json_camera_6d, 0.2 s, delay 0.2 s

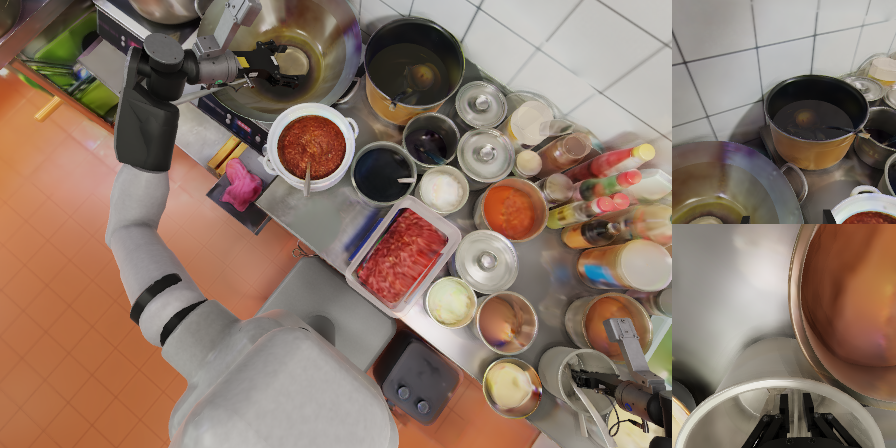R 558 342 839, 0 14 99, 100 3 0, 13. L -97 -336 770, 72 -30 63, 48 87 -13, 70. Camera 1187, 0 -16 -99
{"right": {"position": [0.558, 0.342, 0.839], "rotation": [0.028, -0.990, 0.142, 1.000, 0.028, -0.002], "gripper": 0.013}, "left": {"position": [-0.097, -0.336, 0.770], "rotation": [0.509, -0.397, -0.764, 0.476, 0.869, -0.134], "gripper": 0.070}}

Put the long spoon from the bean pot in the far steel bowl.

{"right": {"position": [0.557, 0.337, 0.800], "rotation": [0.018, -0.999, 0.040, 1.000, 0.018, -0.018], "gripper": 0.013}, "left": {"position": [-0.097, -0.336, 0.770], "rotation": [0.509, -0.397, -0.764, 0.476, 0.869, -0.134], "gripper": 0.070}}
